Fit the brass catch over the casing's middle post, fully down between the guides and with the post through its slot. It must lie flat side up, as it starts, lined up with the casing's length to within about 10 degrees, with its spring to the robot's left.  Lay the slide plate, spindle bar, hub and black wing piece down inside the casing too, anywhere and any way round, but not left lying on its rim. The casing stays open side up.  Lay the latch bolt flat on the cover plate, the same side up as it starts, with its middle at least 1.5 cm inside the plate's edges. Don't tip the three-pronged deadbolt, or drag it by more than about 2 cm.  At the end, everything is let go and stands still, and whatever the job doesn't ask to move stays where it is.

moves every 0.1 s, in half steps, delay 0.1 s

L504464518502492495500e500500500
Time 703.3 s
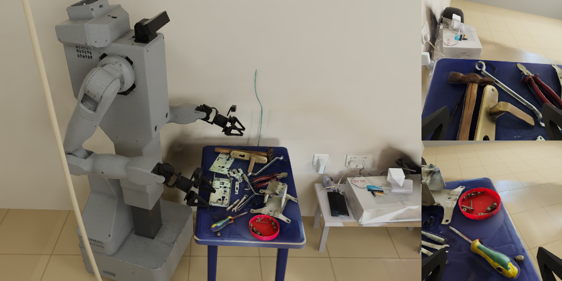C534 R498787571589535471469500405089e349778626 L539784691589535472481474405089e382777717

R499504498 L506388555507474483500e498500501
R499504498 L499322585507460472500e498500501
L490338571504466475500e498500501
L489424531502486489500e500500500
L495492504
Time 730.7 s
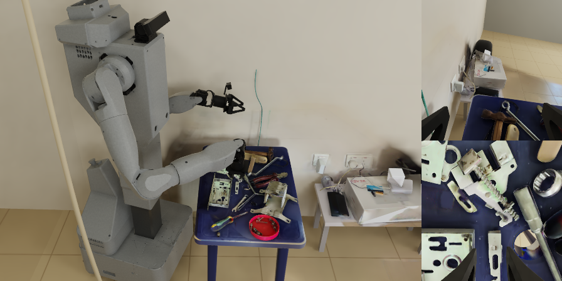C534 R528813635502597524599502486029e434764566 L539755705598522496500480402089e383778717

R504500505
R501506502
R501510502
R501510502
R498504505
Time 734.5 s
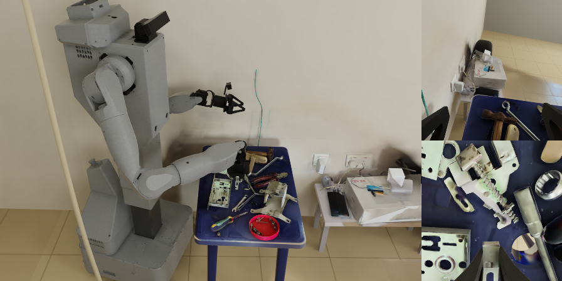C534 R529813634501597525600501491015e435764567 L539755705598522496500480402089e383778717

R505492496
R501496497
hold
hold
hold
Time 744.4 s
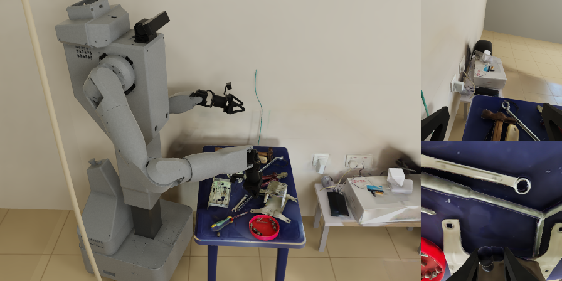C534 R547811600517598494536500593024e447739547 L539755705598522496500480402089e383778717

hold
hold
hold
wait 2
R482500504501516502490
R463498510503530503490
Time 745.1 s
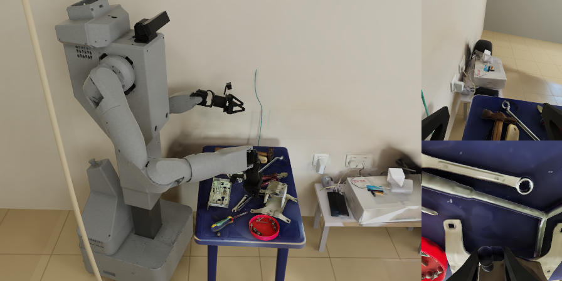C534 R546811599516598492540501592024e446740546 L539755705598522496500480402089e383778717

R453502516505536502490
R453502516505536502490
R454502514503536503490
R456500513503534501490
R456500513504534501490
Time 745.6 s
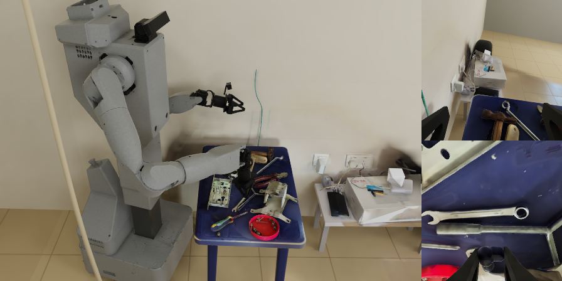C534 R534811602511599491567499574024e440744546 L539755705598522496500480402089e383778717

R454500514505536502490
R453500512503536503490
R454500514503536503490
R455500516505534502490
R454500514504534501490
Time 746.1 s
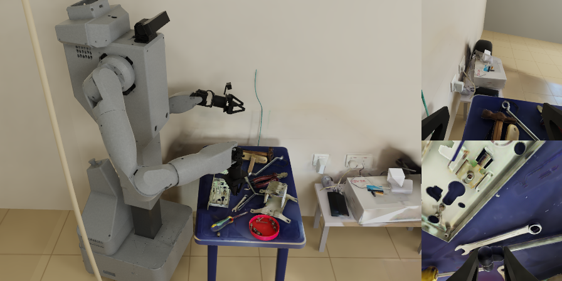C534 R524811605507599491586499552024e434748545 L539755705598522496500480402089e383778717

R451502512503536501490e479500488
R451502512503536503490e480496486
R459502510503536503490
R468502507503536501490
R477514506503536501490
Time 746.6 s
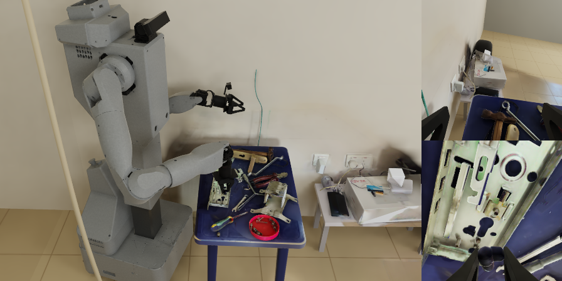C534 R512811609502600493598500521024e429749544 L539755705598522496500480402089e383778717

R481526506503534501490
R489530506503520501490e493508504
R499528503502506499490e501502502
R506516498
R511508496
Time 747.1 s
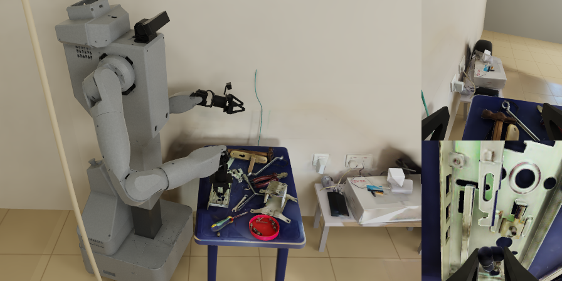C534 R507818610498600495600502503024e425752544 L539755705598522496500480402089e383778717

R508510499
R507506502
R503508503
R503512503
R503512501
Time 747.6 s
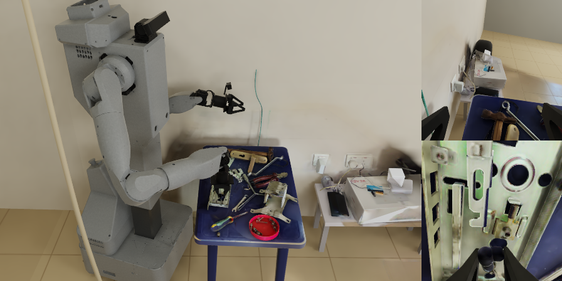C534 R509820609500600495600501503024e425752545 L539755705598522496500480402089e383778717

R503506501500500500514
R505500502500500500508
R505500502500500500506
R505498502
R504498501
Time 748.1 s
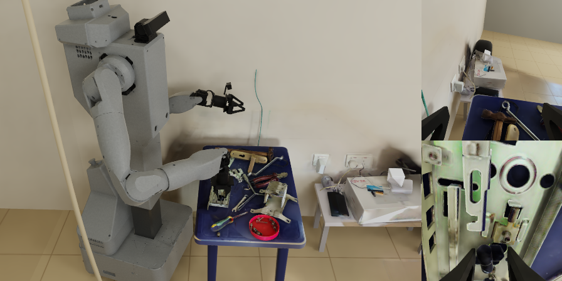C534 R509821609499600495600501502031e426753545 L539755705598522496500480402089e383778717

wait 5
R504490501
R508480497
R509472497
R511466496
R504454467508502497500
R496446438516502499500
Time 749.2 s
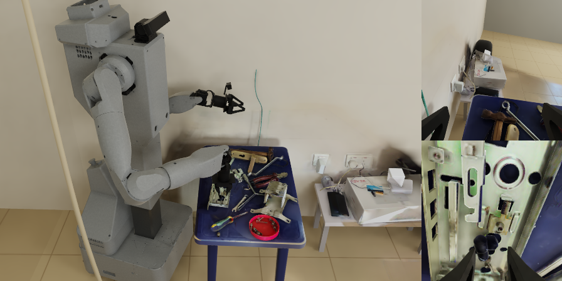C534 R511814610499600498600501503031e425751543 L539755705598522496500480402089e383778717

R488466409515504499500
R482494405511506501500
R476508424510502503500
R474508431510502505500
R483502425511502501500
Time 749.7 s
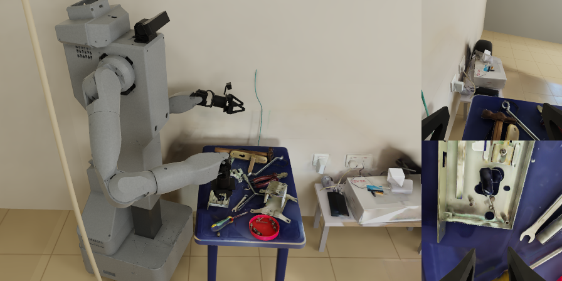C534 R508809591499599511600501502031e414745534 L539755705598522496500480402089e383778717

R489498424510504499500
R484500417509504501500
R484500421511502501500
R483502425510502503500
R482500424510504503500
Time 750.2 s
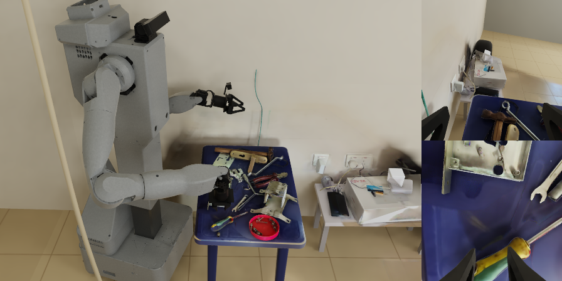C534 R507808575500598520600500501031e406740528 L539755705598522496500480402089e383778717

R486498422511504501500
R487498426510504499500
R488502451
R490508463505502502500
R493510468507500502500
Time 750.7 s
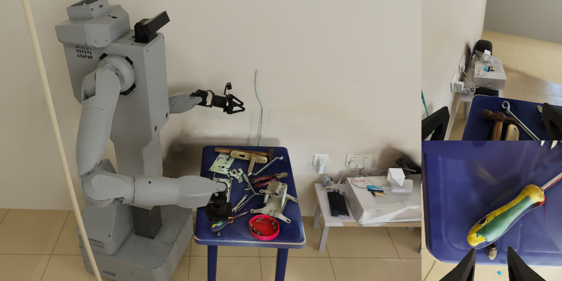C534 R504808559500596528600500499031e400735524 L539755705598522496500480402089e383778717

R493510468507500502500
R493508468506502500500
R493506473
R494506477503502501500
R495504485
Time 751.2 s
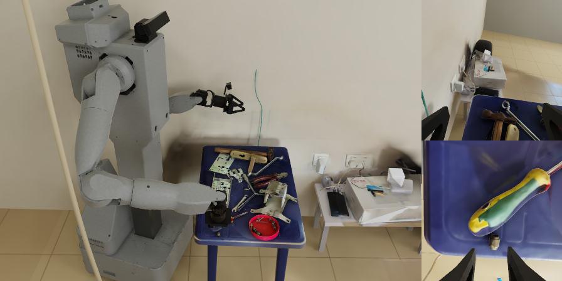C534 R503810553500594533600501499031e399735524 L539755705598522496500480402089e383778717

R497506492
R499510496
R499514498
R497514499
R499508503
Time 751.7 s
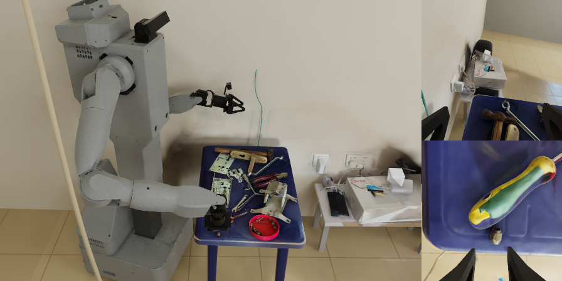C534 R503812551499594534600501498031e399735524 L539755705598522496500480402089e383778717

R498504501
hold
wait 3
R503510501502494499500
R506520504502486499500
R508524506500484500500
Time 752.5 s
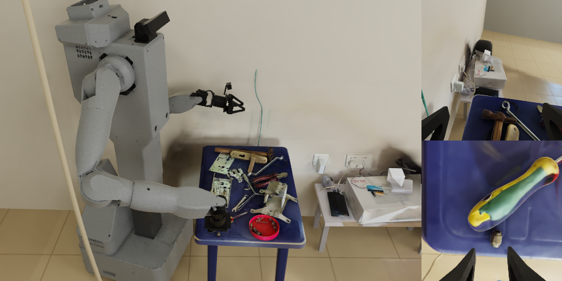C534 R503814551499594535600501501031e399736525 L539755705598522496500480402089e383778717

R511522509500482500500
R512514504499490498500
R508512499
R502514499
R501514496
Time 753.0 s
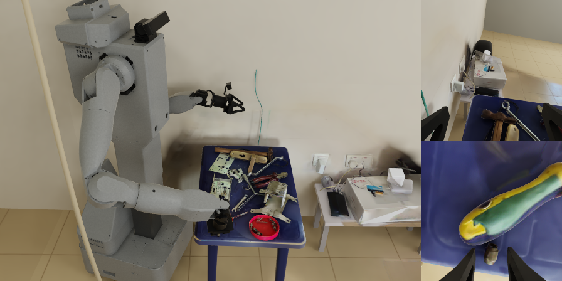C534 R504819553496594535599501510031e403739527 L539755705598522496500480402089e383778717

R501510497
R501510502
R501510502
R500510500
R500508500500500500468
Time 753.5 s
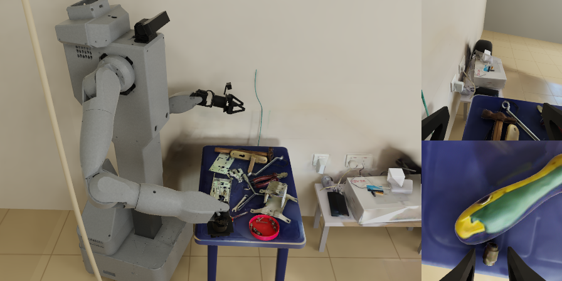C534 R504821552496594534599500510031e403740528 L539755705598522496500480402089e383778717

R500506500500500500468
R506506500499502498483
R509506501499502496488
R509506501499502496488
R509506501499502496488
R513496500
R518486498
R518476498
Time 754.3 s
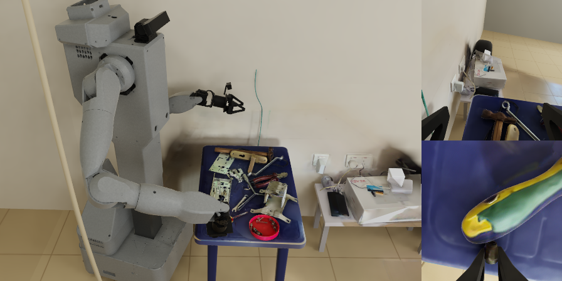C534 R503821552494594534599502511013e403739527 L539755705598522496500480402089e383778717

R516468499
R509444497
R505422496
R504442492
R504474488
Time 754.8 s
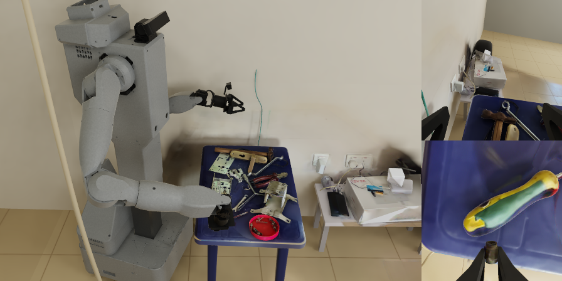C534 R506809552496594534599501511013e403737526 L539755705598522496500480402089e383778717

R500496494
R496504501
hold
hold
hold
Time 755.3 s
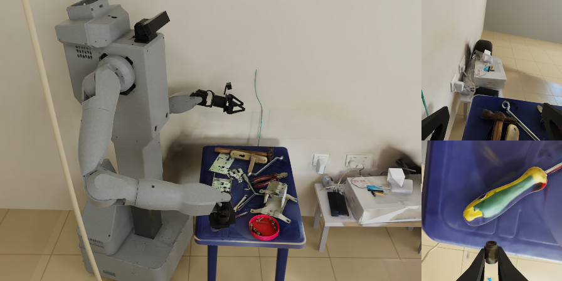C534 R506809551496594534599501511013e403736525 L539755705598522496500480402089e383778717

hold
R503500528
R507500559
R509500577
R509502583
R508504578
R507502571
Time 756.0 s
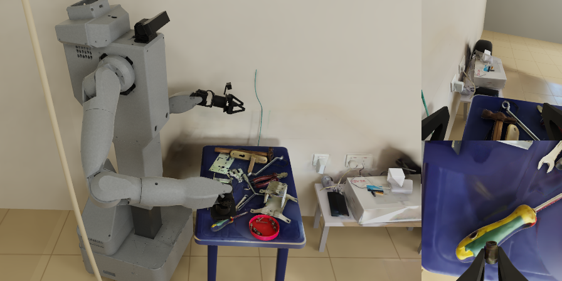C534 R508809566495594534600502510013e406739528 L539755705598522496500480402089e383778717

R508500573
R509500577
R509500575
R509500577
R511500576
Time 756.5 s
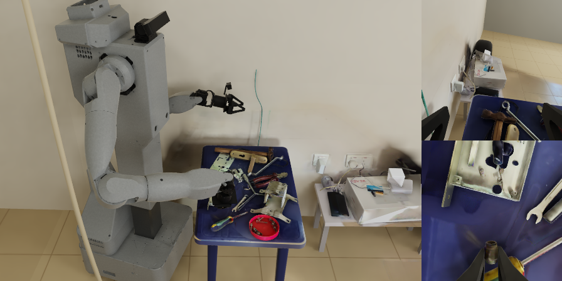C534 R509809584495594534600502510013e410744532 L539755705598522496500480402089e383778717

R510500573
R511498575e521530531
R511498576e522532533
R508500578
R506500578
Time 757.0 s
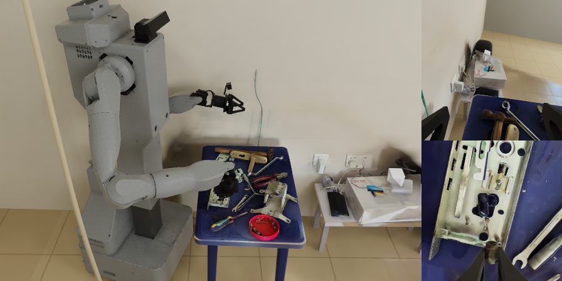C534 R512809600496594533600501509013e415750538 L539755705598522496500480402089e383778717

R507500576
R508500573
R509498577
R509496577
R513494574
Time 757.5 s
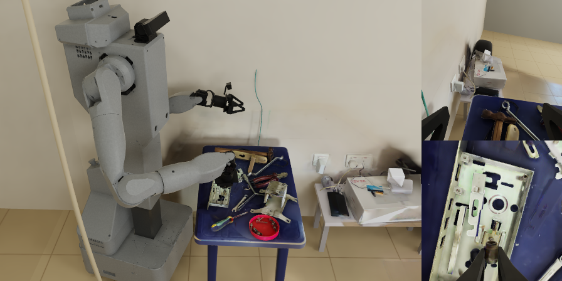C534 R512811618495594534600502509013e421755546 L539755705598522496500480402089e383778717

R509506564
R508516554
R506522542
R505516528
R505518513
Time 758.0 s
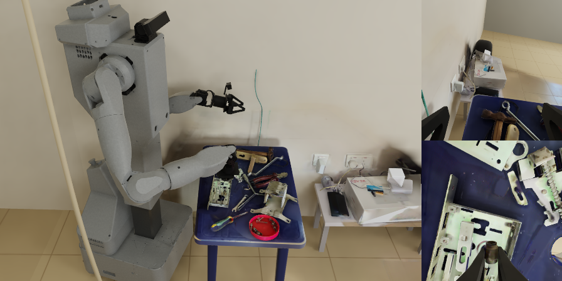C534 R514812631495594534599501511013e427759553 L539755705598522496500480402089e383778717

R501522504
R500524500
R498520501
R500516500
R501510502
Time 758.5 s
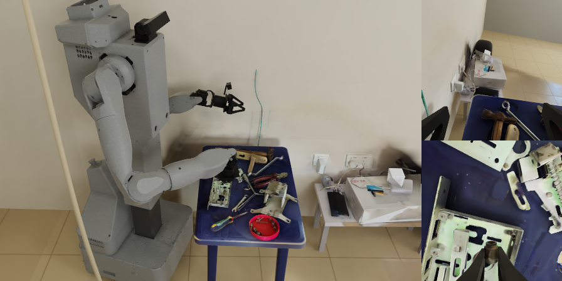C534 R515817632495594534600501510013e427761555 L539755705598522496500480402089e383778717

R499510503
R499514503
R501514502
R501508502502498499514
R501502502502498499508
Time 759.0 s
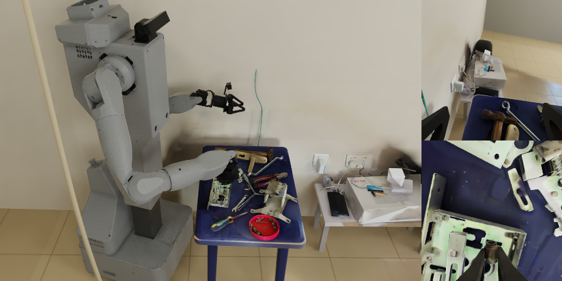C534 R515820632495594534599501510013e426761556 L539755705598522496500480402089e383778717

R500500500499500498506
hold
hold
hold
hold
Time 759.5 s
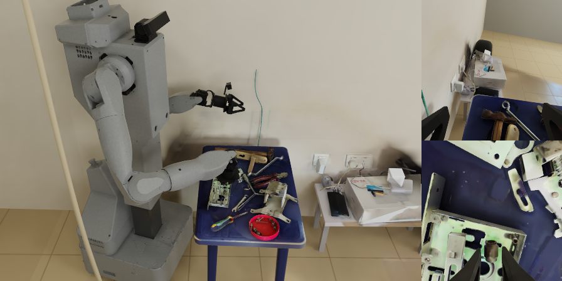C534 R515820632496594534599501510020e427761556 L539755705598522496500480402089e383778717

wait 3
R504490499
R508480497
R510472499
R511468496
R521452525500484500520
R528440552500470500520
R540448573503470497512
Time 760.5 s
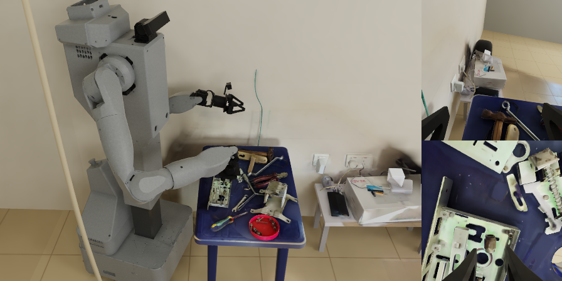C534 R516814634492594533599503516033e430760556 L539755705598522496500480402089e383778717

R543464583502476495500
R531484572500480500500
R514496548501486502500
R515498537502486499500e540484518
R515504531500484500500e539480514
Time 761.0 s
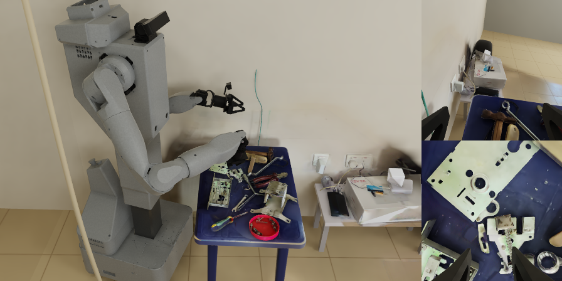C534 R522808651487594533594501534040e445758566 L539755705598522496500480402089e383778717

R523500524497486499500
R524492528501488497500
R515496525502490499500
R506502519500492500500
R501504510e519486500
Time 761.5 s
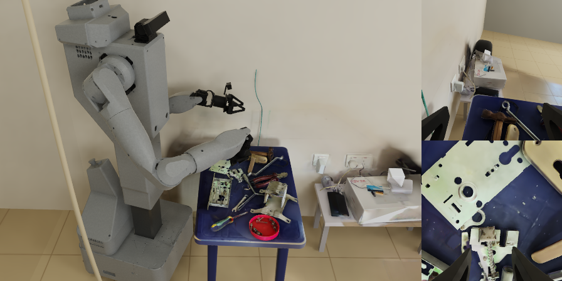C534 R527808657485594531590500544040e452755570 L539755705598522496500480402089e383778717

R499506504e515484495
R508506497
R512508492
R505510496
R502506499
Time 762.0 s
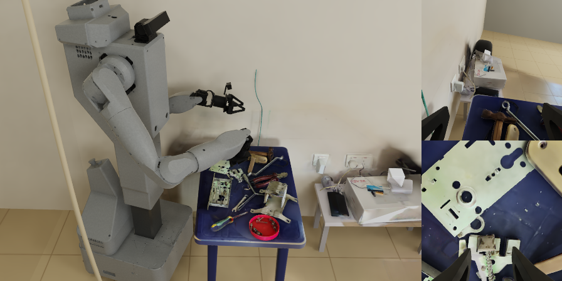C534 R526811658484594531589501545040e453754570 L539755705598522496500480402089e383778717

hold
hold
hold
R493508498500484500493
R485516499498468501493
R489520499498478501500
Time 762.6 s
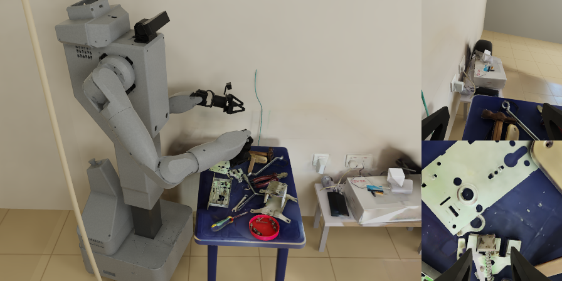C534 R524814657480594528584501554033e454754570 L539755705598522496500480402089e383778717

R501516502
R504512501
R502512499e506492498
R500510500e508492497
R499510498
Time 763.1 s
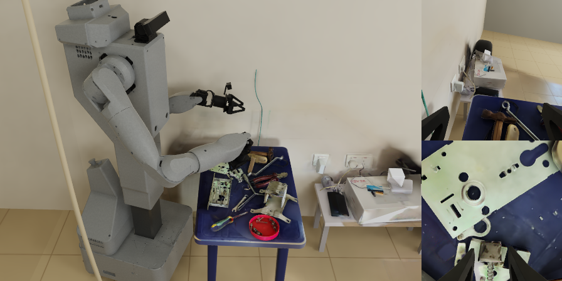C534 R523818657480594527582501557033e454753571 L539755705598522496500480402089e383778717

R504504499
R504506499
R503504501500500500467
R501500502500500500467
R501498502500500500478
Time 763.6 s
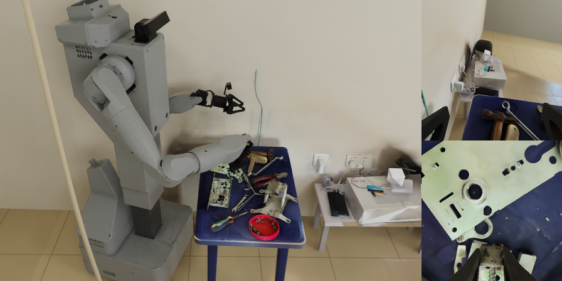C534 R524819657480594527583501556023e455753571 L539755705598522496500480402089e383778717

R501498502500500500478
R501498502500500500478
R504488501
R508480499
R509472497
R511464496
R508462499
R504466499e514476485
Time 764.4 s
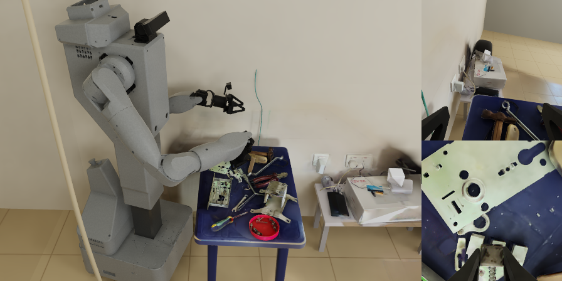C534 R526814657480594527582501557023e456752571 L539755705598522496500480402089e383778717

R501480497e510482486
R506490492
R504496494
hold
hold
